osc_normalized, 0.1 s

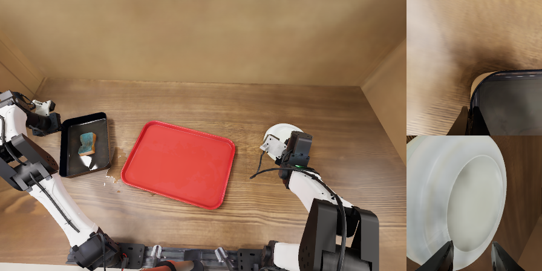R 377 -348 83, 68 -30 -67, 59 -33 74, 31. L 451 575 43, 35 -6 -93, 30 -94 17, 3. Camera 20 -43 797, 49 3 -87, 4 -100 -1

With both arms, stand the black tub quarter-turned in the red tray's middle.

[0.018, -0.010, -0.040, -0.008, 0.007, 0.014, 0.37, -0.016, -0.013, -0.002, 0.003, -0.006, 0.011, 1.00]
